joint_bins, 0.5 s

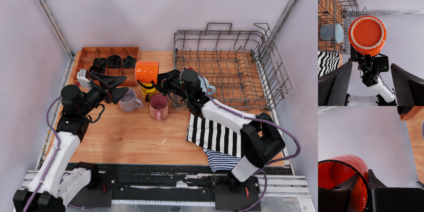R joints 38 93 61 25 -12 101, 362 57 270, 65 75 -14, -25 4 -97, 9. L joints -6 51 41 8 31 -86, 291 152 326, 79 -61 -4, 0 -6 100, 68. Camera -166 -1 948, 50 3 -86, 2 -100 -2

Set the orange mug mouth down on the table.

128 128 127 129 127 129 0 123 140 130 133 128 125 200
